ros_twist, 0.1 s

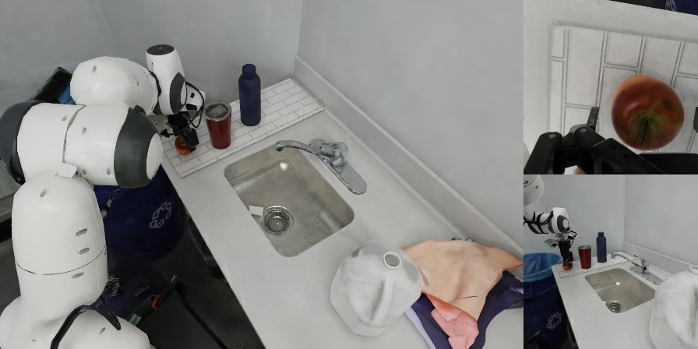R 503 401 39, 0 0 -100, 10 100 0, 87. Camera 119 -313 874, 44 42 -79, 69 -72 0

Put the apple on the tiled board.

twist: {linear: {x: -0.026, y: 0.001, z: 0.222}, angular: {x: 0.00, y: 0.00, z: 0.00}}
gripper: {position: 0.088}
